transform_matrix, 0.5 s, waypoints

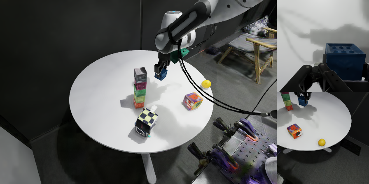R 674 -56 158, 3 0 -100, -16 99 0, 54. Camera 228 486 687, 55 -45 -71, -62 -78 1
matrix: -0.986 -0.161 0.031 0.674 -0.161 0.987 0.005 -0.056 -0.031 0.000 -1.000 0.158; gripper: 0.054

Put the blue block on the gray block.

matrix: -0.953 0.304 -0.002 0.658 0.304 0.953 0.002 0.053 0.002 0.001 -1.000 0.328; gripper: 0.013
